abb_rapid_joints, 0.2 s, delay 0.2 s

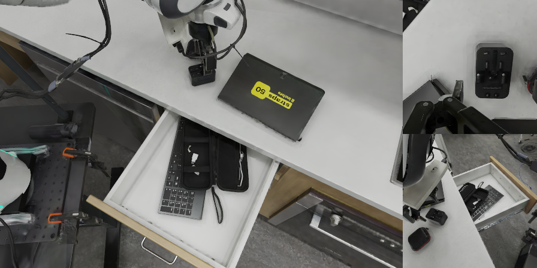R joints -11 31 41 -101 -24 124 26, 590 273 74, 0 0 -100, -24 97 0, 79. Camera 557 -244 658, 2 44 -90, 100 -6 -1
MoveAbsJ [-10.5,31.3,40.6,-101.4,-24.0,123.9,26.0], vmax, fine, tool0;
g_MoveTo 78.8;

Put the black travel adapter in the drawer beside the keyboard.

MoveAbsJ [-10.7,32.7,40.2,-103.4,-26.1,126.9,28.2], vmax, fine, tool0;
g_MoveTo 63.7;
